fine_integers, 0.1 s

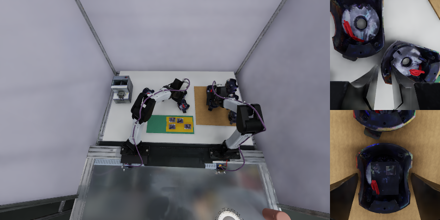R 392 -276 35, 62 -2 -78, -1 -100 1, 87. L 399 -3 52, 39 -43 -81, -64 -76 10, 20. Camera -182 57 966, 47 5 -88, 4 -100 -3
39212,-27634,3544,29510,-88,10318,8731,39863,-344,5237,25881,-9043,7668,2042

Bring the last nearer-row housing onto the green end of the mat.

39212,-27634,3544,29510,-88,10318,8760,39854,-141,4627,25934,-9189,7490,1996
